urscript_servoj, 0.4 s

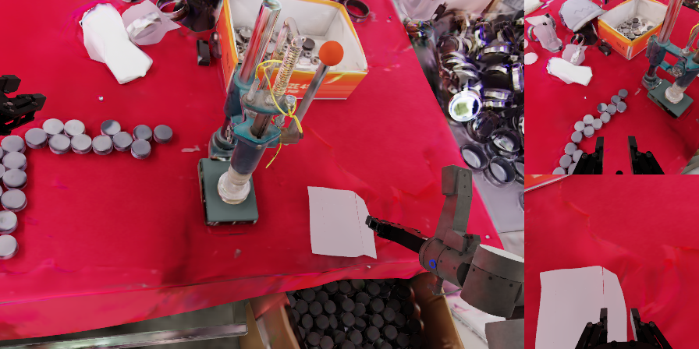R joints 10 10 -18 -91 31 55 -9, 511 -93 32, 58 33 -74, 21 -94 -25, 28. L joints 33 45 -60 -119 -24 55 -60, 365 457 300, 76 -27 -59, -34 -94 -1, 28. Camera 83 243 718, 55 -12 -83, 19 -95 26
servoj([0.1769, 0.1740, -0.3059, -1.5852, 0.5440, 0.9572, -0.1609]) # right
rq_move(155) # right
servoj([0.5713, 0.7857, -1.0518, -2.0793, -0.4245, 0.9677, -1.0472]) # left
rq_move(154) # left

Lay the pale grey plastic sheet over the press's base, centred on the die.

servoj([0.1847, 0.2062, -0.3410, -1.5631, 0.5947, 0.9204, -0.1828]) # right
rq_move(158) # right
servoj([0.6159, 0.8034, -1.0669, -2.0784, -0.4846, 0.9529, -0.9997]) # left
rq_move(155) # left
